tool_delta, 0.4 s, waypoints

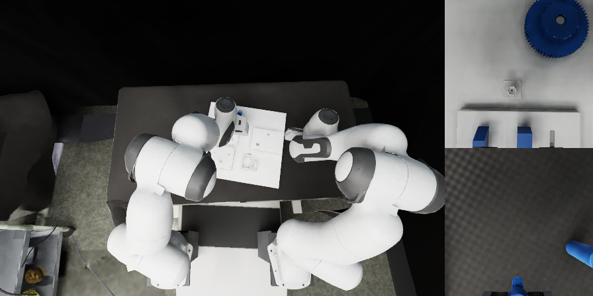R 368 1097 398, 1 100 1, 98 0 -20, 11. L 13 1108 453, 2 100 2, 99 -1 -16, 25. Camera 1173, 0 95 32, 100 0 0

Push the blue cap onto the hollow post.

R467409478492495528489 L483399492500497502499
